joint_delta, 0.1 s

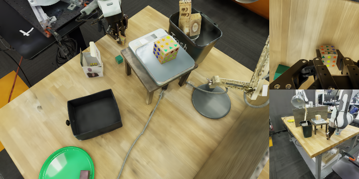R joints 10 26 -1 -154 -1 192 1, 432 68 25, 20 2 -98, -14 99 0, 30. Camera 852 -312 618, -30 34 -89, 75 66 0

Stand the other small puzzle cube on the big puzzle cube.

R494407501481502430507470
